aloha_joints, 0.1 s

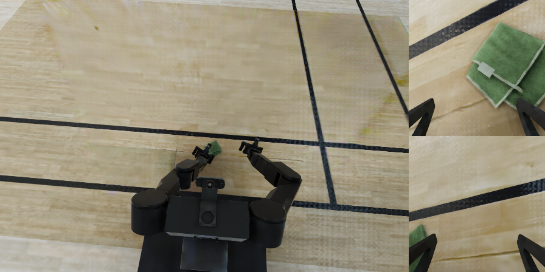R joints -43 30 82 -55 -100 -20 -6, 569 -249 138, 77 7 -63, -12 -96 -26, 99. L joints 39 10 -94 8 68 17 0, 538 51 34, 71 -4 -71, -32 -91 -26, 99. Camera -117 9 1459, 48 3 -88, 9 -100 1
[0.677, 0.169, -1.641, 0.145, 1.192, 0.289, -0.005, 0.99, -0.754, 0.518, 1.434, -0.957, -1.746, -0.346, -0.112, 0.99]

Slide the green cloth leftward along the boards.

[0.680, 0.155, -1.635, 0.143, 1.204, 0.294, 0.005, 0.99, -0.754, 0.518, 1.434, -0.957, -1.746, -0.346, -0.112, 0.99]
